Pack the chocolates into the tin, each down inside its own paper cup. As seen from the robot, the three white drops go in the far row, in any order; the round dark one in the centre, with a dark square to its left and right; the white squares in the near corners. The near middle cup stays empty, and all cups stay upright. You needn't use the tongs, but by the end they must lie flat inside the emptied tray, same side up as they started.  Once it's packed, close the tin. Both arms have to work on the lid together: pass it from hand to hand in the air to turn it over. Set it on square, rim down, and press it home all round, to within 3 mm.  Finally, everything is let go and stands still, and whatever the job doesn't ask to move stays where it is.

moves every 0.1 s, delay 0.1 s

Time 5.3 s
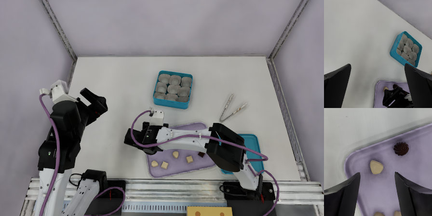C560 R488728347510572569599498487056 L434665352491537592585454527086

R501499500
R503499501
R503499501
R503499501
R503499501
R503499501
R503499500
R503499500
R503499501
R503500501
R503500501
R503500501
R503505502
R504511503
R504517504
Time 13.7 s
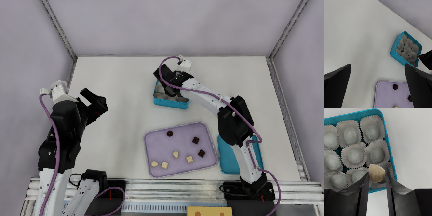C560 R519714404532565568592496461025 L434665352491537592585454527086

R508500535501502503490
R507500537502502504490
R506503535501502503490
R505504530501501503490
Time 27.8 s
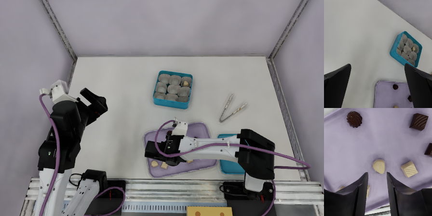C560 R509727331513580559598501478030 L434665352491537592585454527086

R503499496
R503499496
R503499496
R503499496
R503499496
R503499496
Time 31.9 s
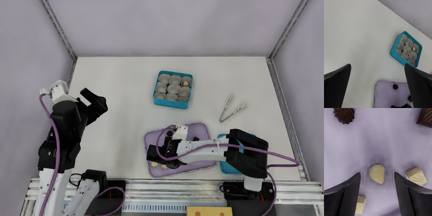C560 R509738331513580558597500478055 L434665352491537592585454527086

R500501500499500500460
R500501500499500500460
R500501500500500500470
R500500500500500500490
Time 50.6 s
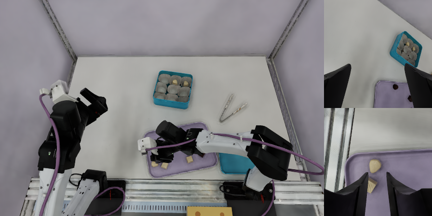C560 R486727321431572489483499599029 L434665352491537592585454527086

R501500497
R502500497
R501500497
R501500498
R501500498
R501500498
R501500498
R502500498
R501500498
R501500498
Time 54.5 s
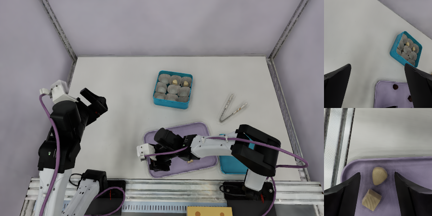C560 R484737318430571487482500598055 L434665352491537592585454527086

R501501502
hold
hold
R501501501500500500460
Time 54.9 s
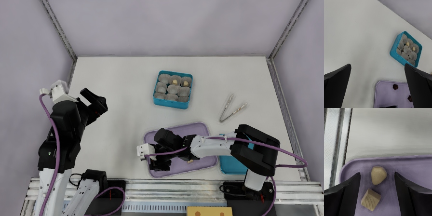C560 R484737318431571488483500599055 L434665352491537592585454527086

R501500501500500500460
R501500501500500500470
R500500501500500500490
R500500501500500500490
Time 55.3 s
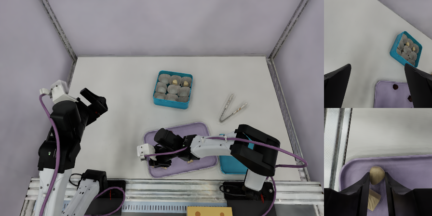C560 R484738318431571488483500599024 L434665352491537592585454527086

R500500501500500500491
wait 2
R500490501
R501480502500500501490
R503467519500504502490
R505453536500509503490
R502453550501512505490
R501459556502513506490
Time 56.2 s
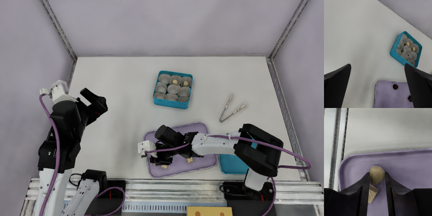C560 R485733323431572491488501599024 L434665352491537592585454527086

R504473550501512504490
R504482534500508502490
R503484536500509502490
R502485540500510502490
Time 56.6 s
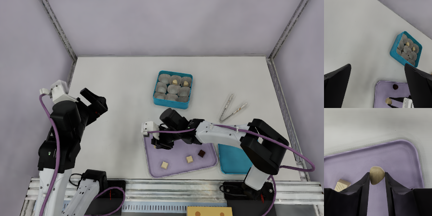C560 R487727337428570501501499600024 L434665352491537592585454527086

R502486547500512502490
R503487541500510502490
R503486541500510502490
R503485542501511502490
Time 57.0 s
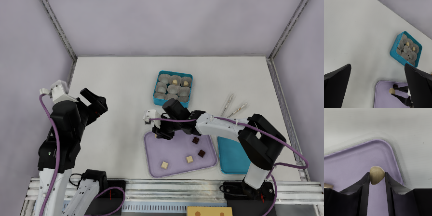C560 R488725349428569509511499599024 L434665352491537592585454527086

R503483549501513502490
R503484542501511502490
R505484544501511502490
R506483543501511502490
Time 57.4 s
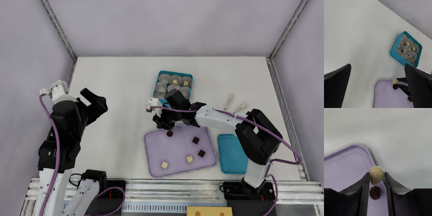C560 R489723361428568517521499598021 L434665352491537592585454527086

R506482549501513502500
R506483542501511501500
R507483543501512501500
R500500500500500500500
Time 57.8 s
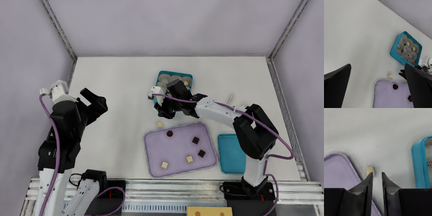C560 R490720373429566525531499595014 L434665352491537592585454527086

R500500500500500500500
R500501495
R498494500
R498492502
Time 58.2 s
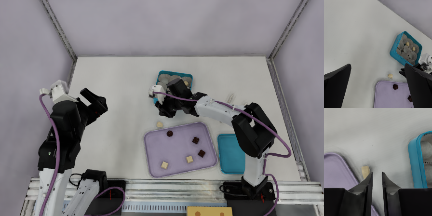C560 R491722374430567525533499594014 L434665352491537592585454527086

R498492502
R499494501
R499498500500500500500
R500500500
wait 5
R500500500498504499540
R500501499496508498540
R500503498492514496531
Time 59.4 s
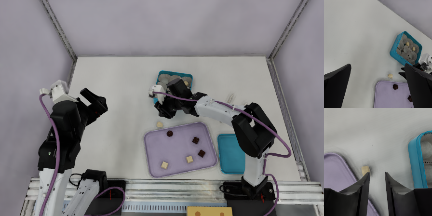C560 R491722374431568526535500594038 L434665352491537592585454527086

R500503497489519494500
R500503498487523493500
R500499500487525493500
R501498501487527492500
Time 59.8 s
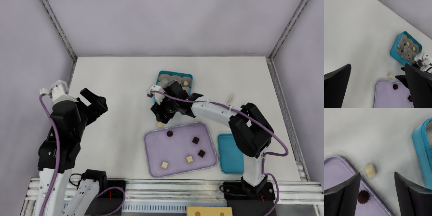C560 R491725373439574529549507587055 L434665352491537592585454527086

R503499500486527492500
R504500499486528491500
R506502497485528491500
R506502496485528491500
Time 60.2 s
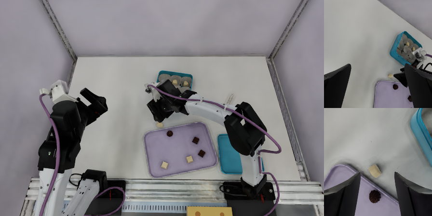C560 R489725372451581532568513572055 L434665352491537592585454527086

R506502495485527491500
R507501495486527490500
R507501494486527490500
R508501494486527489500
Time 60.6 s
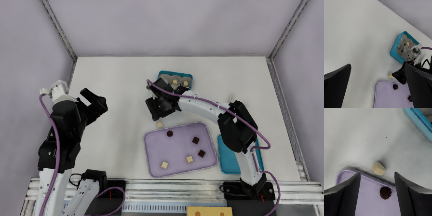C560 R489727372464589530584516551055 L434665352491537592585454527086

R509501493485527489500
R510502492485528489500
R511502491485527489500
R511501489485527488500
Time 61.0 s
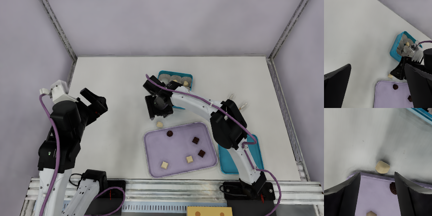C560 R488728372477594525595516527055 L434665352491537592585454527086

R511501489485527488500
R511500489485525488500
R513501487486524488500
R514499488487520489500
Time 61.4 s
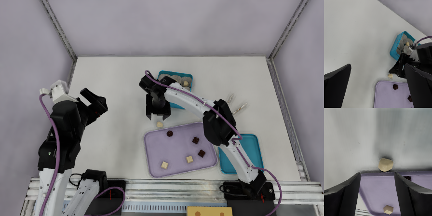C560 R487730371488598516599511502055 L434665352491537592585454527086

R515498488489518490500
R514496490491513491500
R513496491493510493500
R512495493495506494500
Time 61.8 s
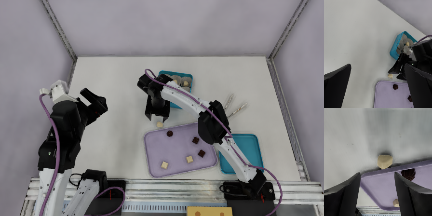C560 R488731370496600509599505486055 L434665352491537592585454527086

R512495493496504495500
R510495495497503496500
R509495496498502497500
R508495497498501497500
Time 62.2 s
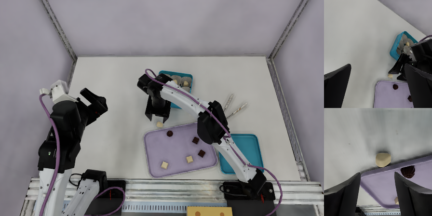C560 R489731369498600507598503483055 L434665352491537592585454527086

R508495497498501497500
R508495497498501497500
R508495497498501497500
R508495498498501497500
R508495498498501497500
R508495498498501497500
R508495497498501497500
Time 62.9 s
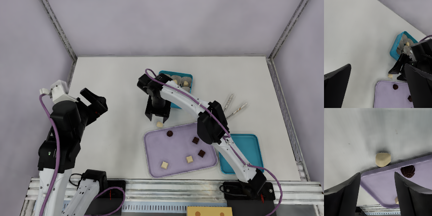C560 R489731369498600507598503482055 L434665352491537592585454527086

R508495497498501497500
R508495497498501497500
R508495498498500497500
R508495498
R508495498
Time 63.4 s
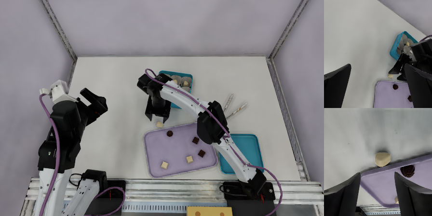C560 R489731369499600507598503482055 L434665352491537592585454527086

R508496497498500497500
R508495497499500497500
R508495497
R508495497
R508495497498500497500
R509495497498500497500
R509495497498500497500
R508495497
R509501498
R510507499499500497500
R510513500499500497500
R510515500499500497500
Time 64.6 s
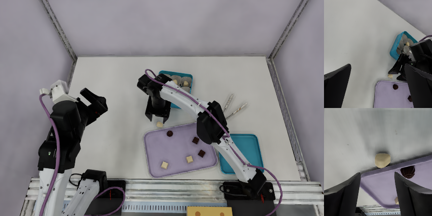C560 R489733368500600506598501482055 L434665352491537592585454527086

R507508503
R506503504
R507502504
R508501503
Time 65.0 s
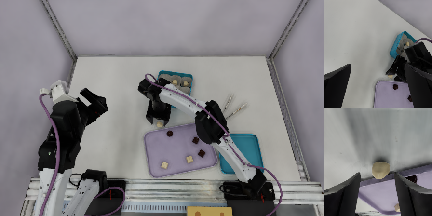C560 R489738368501600505598500482055 L434665352491537592585454527086

R508501503
R508500502
R508499502
R509499502
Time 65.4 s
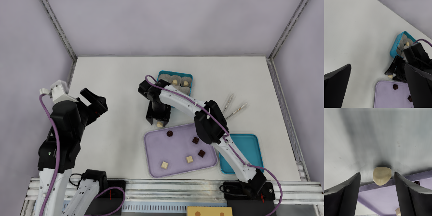C560 R489741368500600506598501482055 L434665352491537592585454527086

R510498501
R510496500
R509495500
R509494500
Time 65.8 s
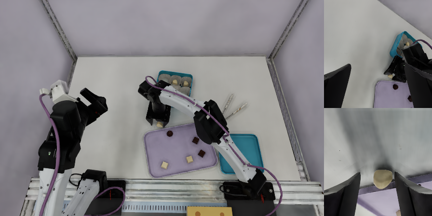C560 R489742368500600506598501482055 L434665352491537592585454527086

R510494501
R510494501
R510494501
R510494500
R510493500
R510493500
R510494500
R510494500
R510494500
R510494501
R510494501
R510494501
R510494500
R510494500
R509494499
R509494499
R509494499
R508494500
R508494500
R508494500
R508494500
R508494500
R509494501
R509494501
R509494501
R508494501
R508494501
R507494501
R505494500
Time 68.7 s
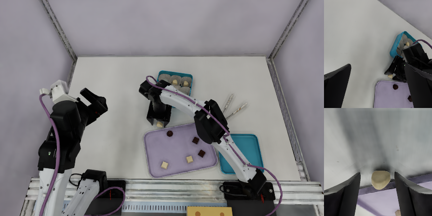C560 R490742369500600505598501482055 L434665352491537592585454527086

R505494500
R504494500
R504494500
R503493501
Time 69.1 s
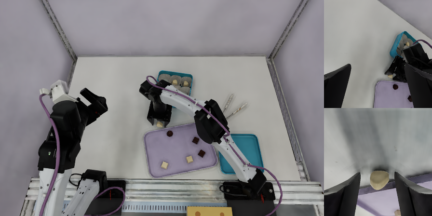C560 R490742369501600505598500482055 L434665352491537592585454527086

R503494501
R504494501
R503494501
R503494501
R502493501
R502493501
R503493501
R502493501
R502494501
R502493501
R502493501
R502493501
R502493501
R502493501
R502493501
R502493501
R502493501
R502493501501500500460
R502493501501500500460
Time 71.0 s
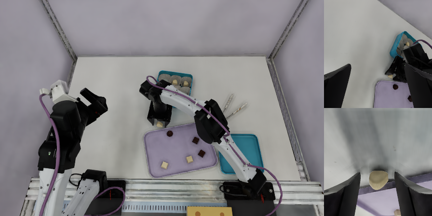C560 R491742368501600505598500482050 L434665352491537592585454527086

R502493501501500500463
R501493502502500500479
R501493502502500500479
R501494502502500500479
